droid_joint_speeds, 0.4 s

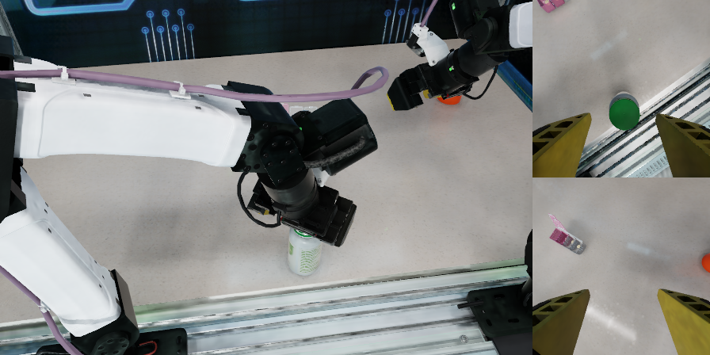R joints 3 92 61 -26 -17 -14, 391 -235 110, 49 33 -81, 40 -91 -12, 86. L joints -75 80 56 -46 -16 -36, 124 26 117, 36 -24 -90, -59 -81 -2, 81. Camera -294 136 620, 71 -9 -70, -14 -99 -1

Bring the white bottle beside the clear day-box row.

[0.06, 0.09, -0.63, 0.85, -1.12, -0.73, 0.01, 0.00, 0.00, 0.00, 0.00, 0.00, -0.01, 0.14]
